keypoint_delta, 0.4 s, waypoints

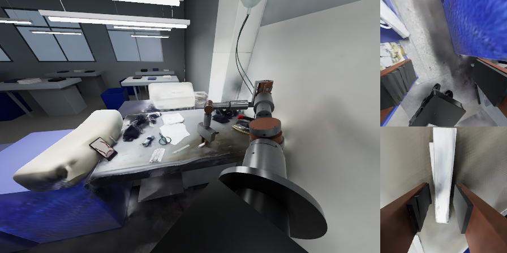R 120 573 610, 0 100 0, 58 0 -81, 28. L -673 617 -37, -19 96 19, 12 -17 98, 72. Base. Head -46 34. Camera 593, 1 57 82, 100 -1 0

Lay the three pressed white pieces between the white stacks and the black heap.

R500503499508501486489501512
